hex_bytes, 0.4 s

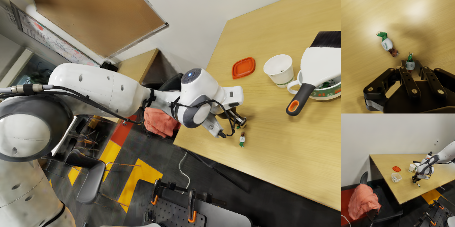R -173 620 383, 0 100 -1, -53 1 85, 28. Camera 636, -54 59 61, 74 67 0

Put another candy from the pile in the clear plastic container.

8037FB7DE7F980A801FFF
